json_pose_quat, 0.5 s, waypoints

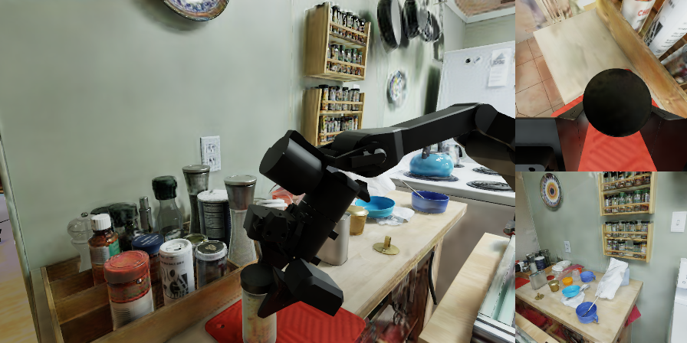R 278 550 70, 26 51 -82, 89 -45 0, 41. Camera 41 759 316, 74 -64 -21, -65 -76 -1
{"arm": {"position": [0.278, 0.550, 0.070], "rotation": [0.158, -0.812, -0.500, -0.258], "gripper": 0.041}}

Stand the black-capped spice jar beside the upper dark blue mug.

{"arm": {"position": [0.217, 0.425, 0.203], "rotation": [0.159, -0.811, -0.500, -0.258], "gripper": 0.000}}
